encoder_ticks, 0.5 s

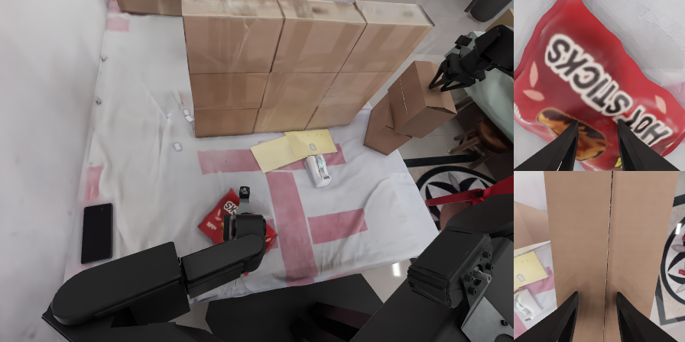R joints -6 107 17 -87 -114 -34 70, 414 -637 287, 11 -9 -99, -68 -74 0, 39. L joints 63 -30 -105 127 72 69 -60, 409 81 46, 16 -10 -98, -55 -84 -1, 38. Torso joints 220. Base. Camera 338 207 711, 27 -37 -89, -56 -81 17
1977,3262,2246,1061,751,1664,2848,39,2769,1712,851,3491,2866,2828,1361,38,220,0,0,2048

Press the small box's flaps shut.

1973,3253,2259,1061,755,1665,2836,40,2856,1714,885,3562,2893,2874,1294,40,220,0,0,2048
